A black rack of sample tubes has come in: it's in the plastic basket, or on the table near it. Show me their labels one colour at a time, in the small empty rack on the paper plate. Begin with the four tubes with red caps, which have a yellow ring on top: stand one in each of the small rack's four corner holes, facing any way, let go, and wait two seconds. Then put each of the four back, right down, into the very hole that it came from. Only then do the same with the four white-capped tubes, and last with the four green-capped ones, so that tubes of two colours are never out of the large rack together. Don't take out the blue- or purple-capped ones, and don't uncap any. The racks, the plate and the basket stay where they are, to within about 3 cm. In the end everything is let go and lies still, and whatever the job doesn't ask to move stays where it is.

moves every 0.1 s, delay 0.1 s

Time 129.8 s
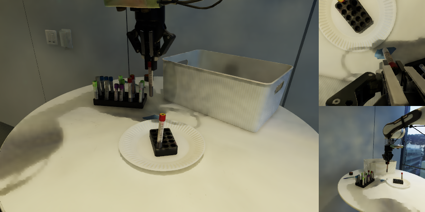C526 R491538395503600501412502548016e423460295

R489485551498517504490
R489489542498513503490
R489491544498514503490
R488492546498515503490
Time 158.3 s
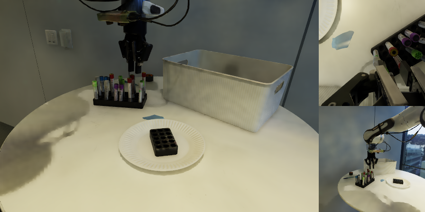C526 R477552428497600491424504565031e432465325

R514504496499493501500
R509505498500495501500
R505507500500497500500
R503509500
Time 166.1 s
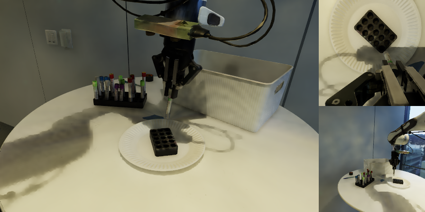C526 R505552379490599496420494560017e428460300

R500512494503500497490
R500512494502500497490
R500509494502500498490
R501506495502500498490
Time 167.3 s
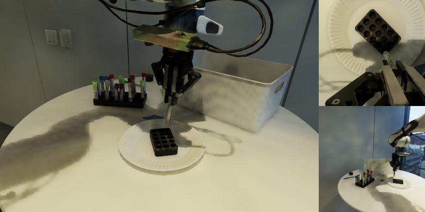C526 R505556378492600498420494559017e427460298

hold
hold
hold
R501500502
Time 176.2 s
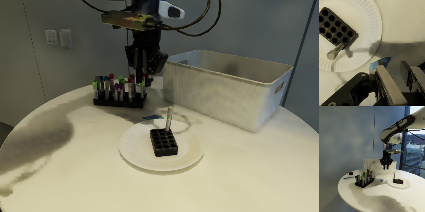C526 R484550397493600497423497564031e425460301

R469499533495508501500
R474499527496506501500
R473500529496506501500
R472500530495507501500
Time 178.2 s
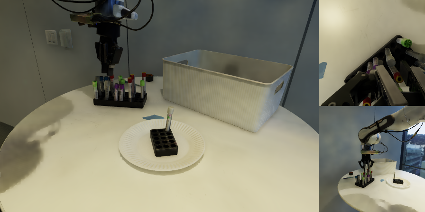C526 R453554429492599489433502574031e428464323

R497512506501503500500
R496509505
R496507504
R496505503
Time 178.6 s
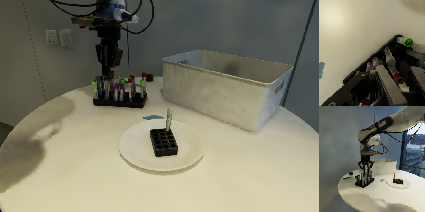C526 R453556430491599489433503574031e428464324

R496504503
R496504503
R497504501
R498503500
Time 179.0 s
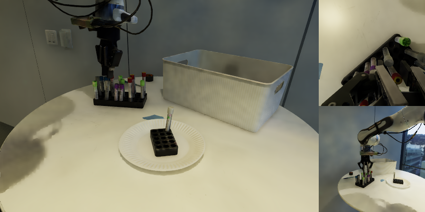C526 R452557431491599490434502575031e428464324

R500502499
hold
R502499499
R501499499
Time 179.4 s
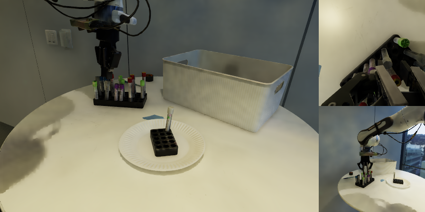C526 R452558431491599490435502576031e428464324

hold
hold
hold
hold
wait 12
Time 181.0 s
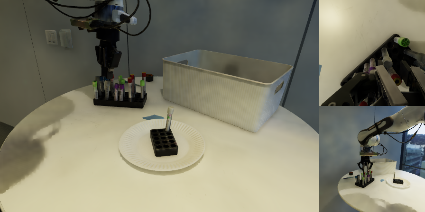C526 R452557431491599490435502576031e428464324

R501503498
R501506498
R502506498
R502507499
R502508500
R502509500
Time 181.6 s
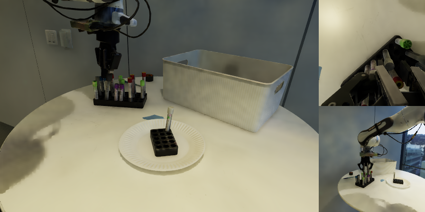C526 R452559430491599490435502576031e428464324

R502510500
R502511500
R502511501
R502511501
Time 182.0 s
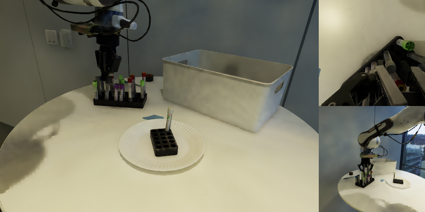C526 R452561429491599490435502576031e428464324

R502511502
R502510502
R502508503
R502506503
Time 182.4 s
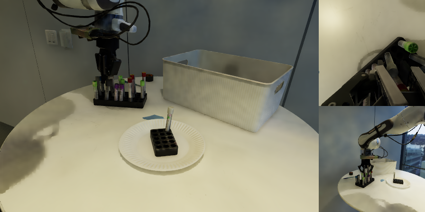C526 R452564429491599490435502576031e428464324

R502504503
R502503504
R502503504
R502503504
R502503503
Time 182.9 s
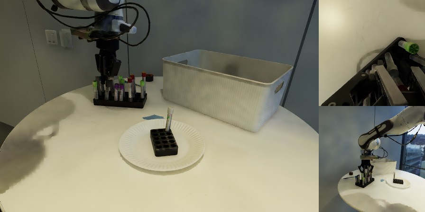C526 R452564429491599490435502576031e428464324

R502503503
R502503503
R502502502
R501500502
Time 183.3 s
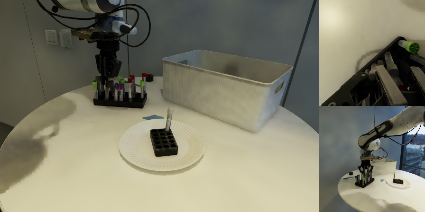C526 R452565429491599490435502576031e428464324

R501499502
R500498502
R500498502
hold
hold
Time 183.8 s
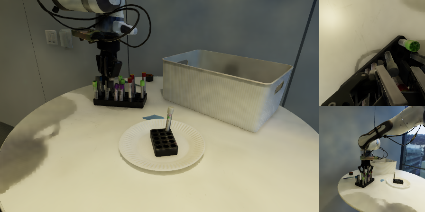C526 R452565430491599491435502576031e428465325

hold
hold
hold
R499500499499500500470
R499499498499500500470
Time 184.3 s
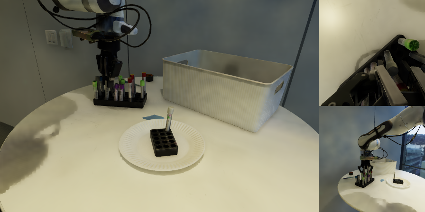C526 R452565430491599491435502576028e428465325

R499499498499500500473
R499499498499500500483
R499499498499500500484
R499499498499500500484
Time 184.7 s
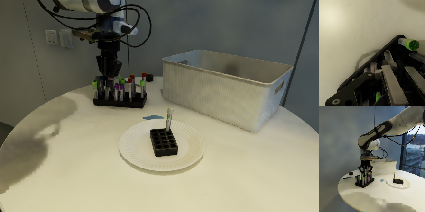C526 R452565430491599490435502576017e428465325

hold
hold
hold
hold
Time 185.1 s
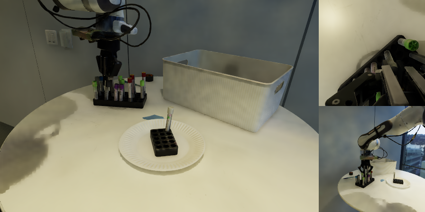C526 R452565430491599490435502576017e428465325

R500497499
R500493499
R501489499
R502486500
R503481500
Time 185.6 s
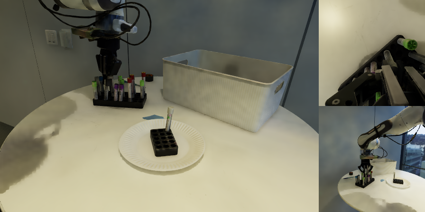C526 R452563430491599489435502576017e428465325

R503478500
R508475493
R513474486
R521476475
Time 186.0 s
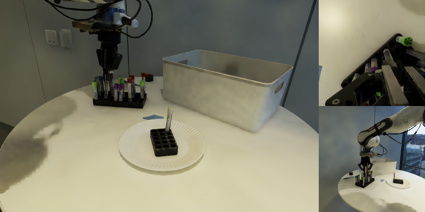C526 R454557430491599488435503576017e428464324

R527480466501501499490
R528484464
R529489459502501498490
R529493455503500498490
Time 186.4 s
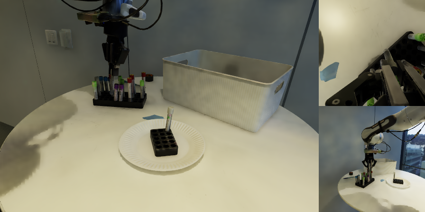C526 R461552422490599489436502577017e428463319

R529495453503500498490
R531495451503500497490
R531496451504500497490
R531497452504500497490
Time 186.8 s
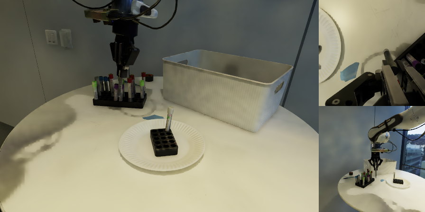C526 R470550411490599490437502578017e427461311

R531498453504501497490
R531499454505501497490
R531500455505501497490
R531500455505500496490
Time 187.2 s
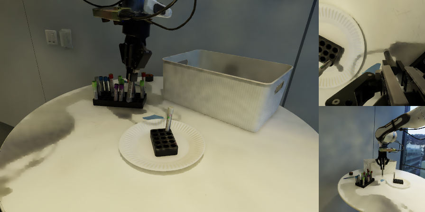C526 R478549400489599491439500579017e426460304

R531500456505500496490
R531501457505500496490
R531501457505500496490
R532502457505501496490
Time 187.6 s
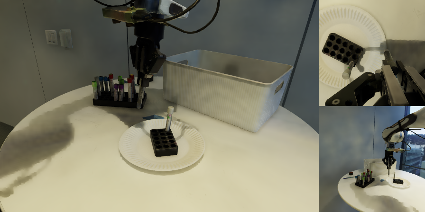C526 R487548388488599493440498580017e424460298

R532502458505501496490
R532503458504500496490
R532504459504500495490
R531505461503500495490
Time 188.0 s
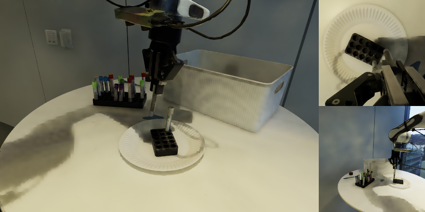C526 R496548376488599495442497581017e423460293

R523505472503500495490
R520507476503499495490
R517508479502499495490
R517509480502499496490
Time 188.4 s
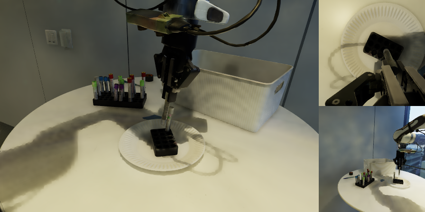C526 R504549366488599497442496582017e423460291

R516508481502499496490
R514507484502499496490
R511509488502499495490
R508511492502499495490
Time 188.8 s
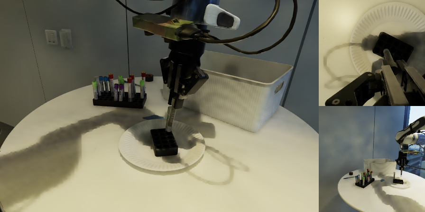C526 R507551362488599497443496582017e423460290

R506513495501499495490
R505513495501499496490
R506513495501499496490
R507511496501499496490
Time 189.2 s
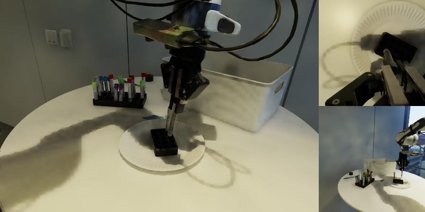C526 R507554362488599497443496582017e423460290

R507509496501499496490
R507507497501499496490
R507506497501499496490
R507505497501499495490
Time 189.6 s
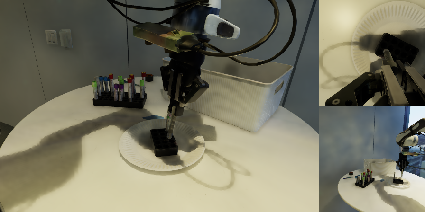C526 R507555361488599497443496582017e423460290

R507505497501499496490
R505504497501499496490
R502502498
hold
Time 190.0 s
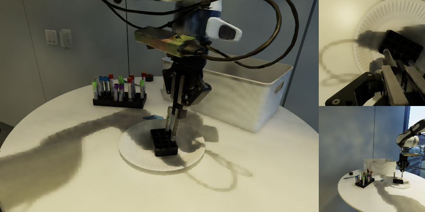C526 R509557361491600498442497581017e423460290

R498498500
R497497500
R498497500
R499498499
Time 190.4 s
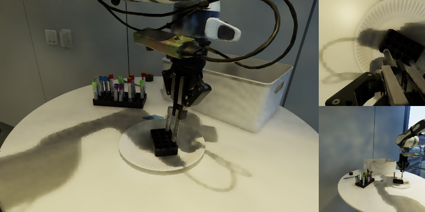C526 R509556361493600498441497581017e422460290

hold
hold
hold
hold
